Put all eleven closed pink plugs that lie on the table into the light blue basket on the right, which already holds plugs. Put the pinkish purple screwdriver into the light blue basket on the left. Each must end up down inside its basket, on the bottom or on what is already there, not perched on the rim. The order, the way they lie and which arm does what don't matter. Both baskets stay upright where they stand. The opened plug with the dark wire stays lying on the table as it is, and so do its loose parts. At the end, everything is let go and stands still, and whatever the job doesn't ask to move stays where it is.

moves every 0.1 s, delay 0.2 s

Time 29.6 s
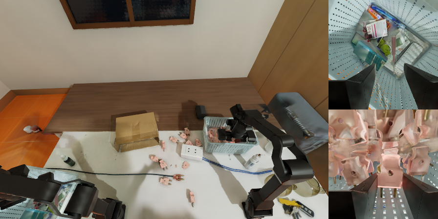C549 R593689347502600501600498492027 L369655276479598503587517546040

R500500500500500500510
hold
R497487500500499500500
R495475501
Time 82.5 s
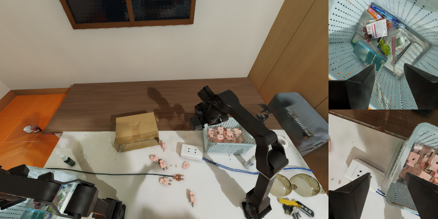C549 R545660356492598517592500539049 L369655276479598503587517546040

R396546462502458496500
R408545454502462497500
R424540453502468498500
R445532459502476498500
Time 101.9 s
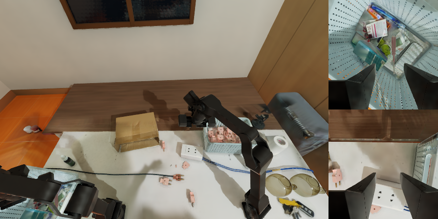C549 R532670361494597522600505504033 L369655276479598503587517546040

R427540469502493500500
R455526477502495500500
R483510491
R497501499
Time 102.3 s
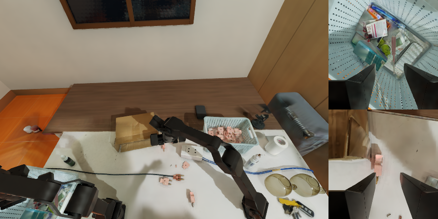C549 R498689348493597525599503517033 L369655276479598503587517546040

hold
hold
hold
hold
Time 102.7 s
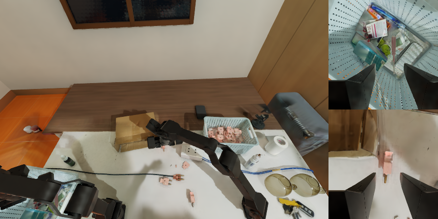C549 R496690347492596526598503518033 L369655276479598503587517546040

R499505502500497497500
R499510503501494495500
R499511504501495496500
R498512504500497498500
R498512504
R499512504
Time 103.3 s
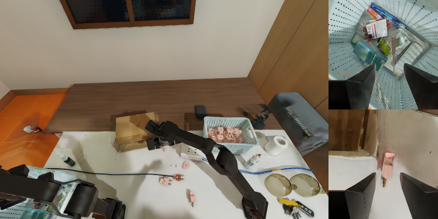C549 R495694348495596526597499523033 L369655276479598503587517546040

R499512504
R499511503
R500509502500499500473
R500506501500499500473
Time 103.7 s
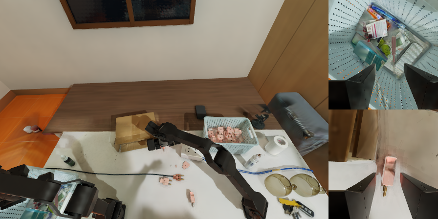C549 R495698350495596526597498523033 L369655276479598503587517546040

R500502501500500500487
R500501501500501500495
R500500500500500500495
R500498499500500500495
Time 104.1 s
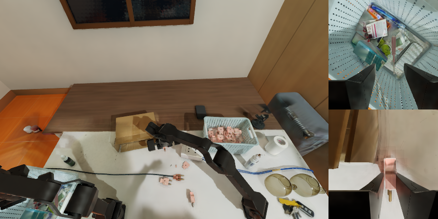C549 R495700350495596526597499524012 L369655276479598503587517546040

R500494498
R500490496
R501480495
R502474493
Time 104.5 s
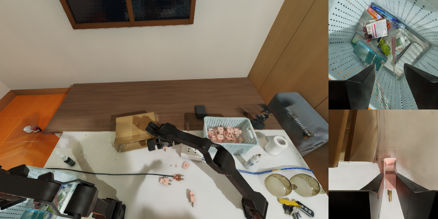C549 R495699350495597526597498524012 L369655276479598503587517546040

R514469493500498500490
R525468495500497499490
R536470496500493499490
R541471498500490499490
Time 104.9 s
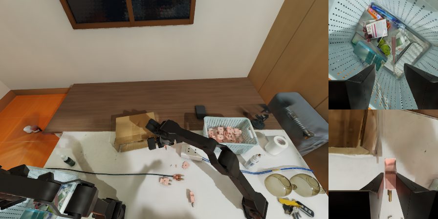C549 R498689347495596526597498525012 L369655276479598503587517546040

R544472498499489499490
R543472499499489499490
R544472498500490499490
R543472499500490499490
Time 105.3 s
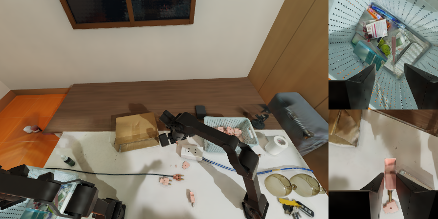C549 R515677348493597524593498537012 L369655276479598503587517546040

R543472498499491499490
R543472498499491498490
R540475498499492499490
R536476498500494499490
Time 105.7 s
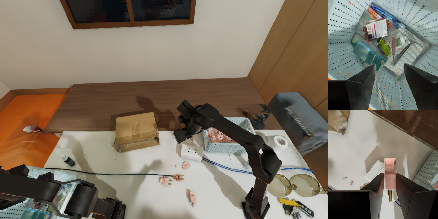C549 R532665348491597523587497549012 L369655276479598503587517546040

R531480499500495500490
R527481499500496500490
R515490499499497500490
R505495500
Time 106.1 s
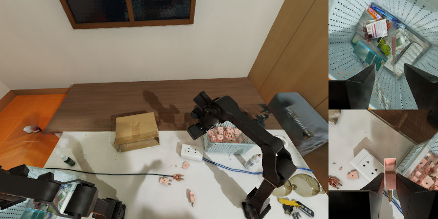C549 R546656348490597521583496556012 L369655276479598503587517546040

hold
hold
hold
hold
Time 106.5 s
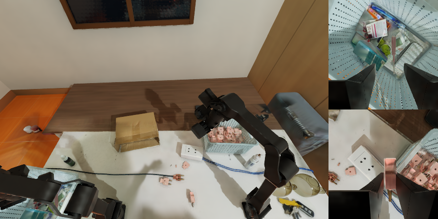C549 R549654348490597520582496558012 L369655276479598503587517546040

hold
R506502503500502500490
R523509509501508500490
R548519516501516500490
R569528517501522501490
R582534511501526501490
R587537501501528501490
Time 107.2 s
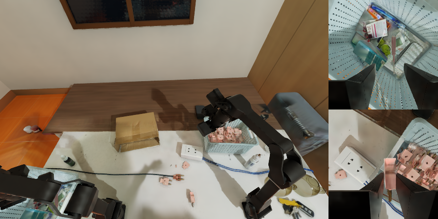C549 R561659353493597522589496545012 L369655276479598503587517546040

R584538490501528501490
R572534483501525501490
R554528481501519501490
R532517486501512500490
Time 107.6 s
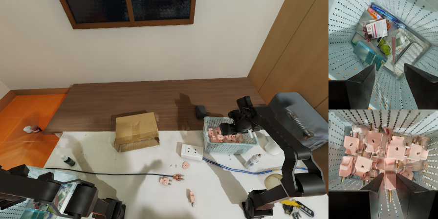C549 R595673352501597525600497508012 L369655276479598503587517546040

R513507495500505500490
R502501499
hold
hold
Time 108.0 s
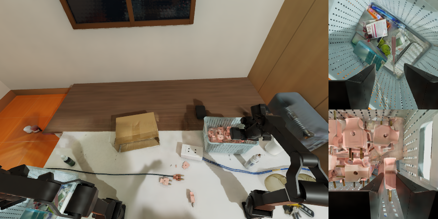C549 R606679348504597526600498494012 L369655276479598503587517546040

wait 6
R500506500
R500511500
R500515500
R500515501
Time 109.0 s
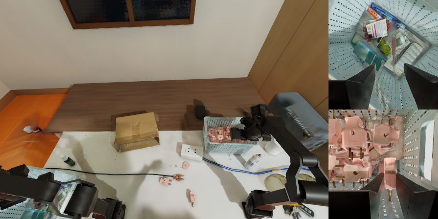C549 R606680348504597526600498494012 L369655276479598503587517546040

R501509500500500500514
R500503500500500500513
R500499500500500500512
R500498500
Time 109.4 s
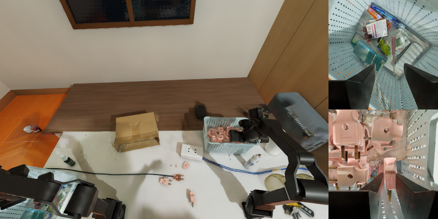C549 R606685348504597525600498494020 L369655276479598503587517546040

R498485498500501501500
R495472496500502501500
R486462488500509503500
R478461481499514506500
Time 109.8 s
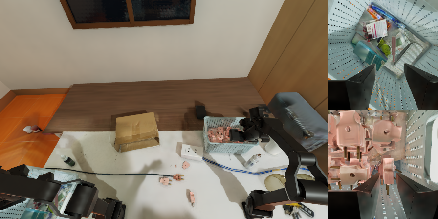C549 R606681348504597525600498493022 L369655276479598503587517546040

R473460477499516507508
R471461475498515507508
R472464475498513506500
R474467477498512506500
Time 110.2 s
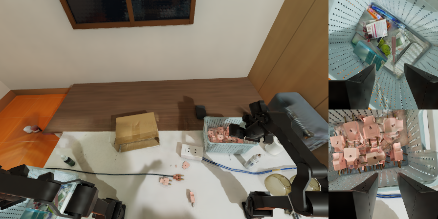C549 R597665340501597523597505475029 L369655276479598503587517546040

R478472481499509505500
R481476483498507504500
R489487491499504502500
R496495497
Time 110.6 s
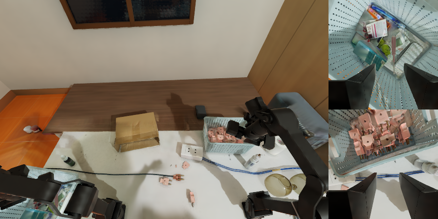C549 R587653331498598521591511460031 L369655276479598503587517546040

hold
hold
hold
R498502500499499500500
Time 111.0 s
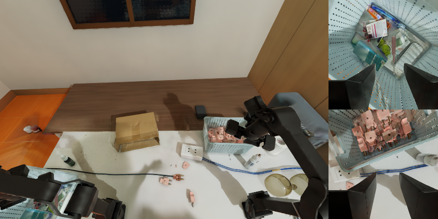C549 R585651329497598520590512458031 L369655276479598503587517546040

R490505501499498500500
R478510501498496501500
R467516499496494502500
R457521496495492502500
R449525490494490502500
R444528483494490502500
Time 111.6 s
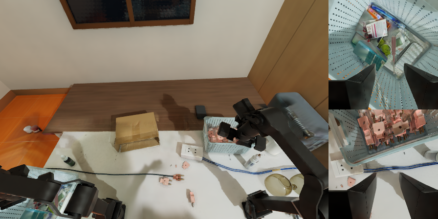C549 R575655328495599516593511464031 L369655276479598503587517546040

R443531475493489501500
R443534466492489499500
R446534459493488499500
R452534452493489498500
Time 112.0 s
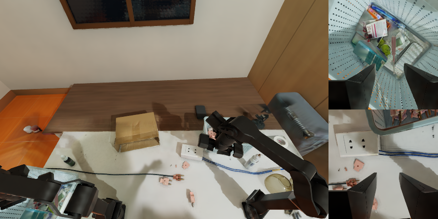C549 R554667320492599507597509477031 L369655276479598503587517546040

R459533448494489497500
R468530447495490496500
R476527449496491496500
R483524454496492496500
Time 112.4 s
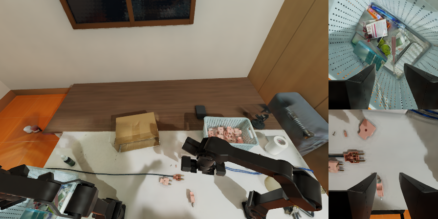C549 R536680300496600497600504492031 L369655276479598503587517546040

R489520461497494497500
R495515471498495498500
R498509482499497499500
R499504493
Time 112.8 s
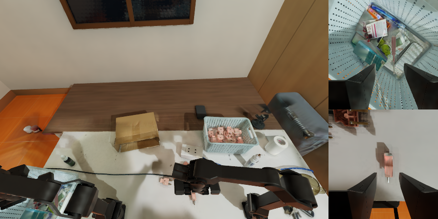C549 R531688284501600493600499502031 L369655276479598503587517546040

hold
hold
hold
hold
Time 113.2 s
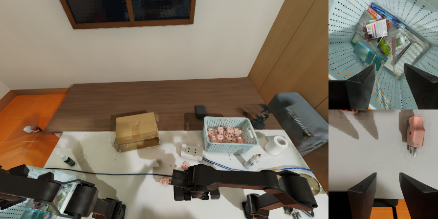C549 R531690280502600492600498504031 L369655276479598503587517546040

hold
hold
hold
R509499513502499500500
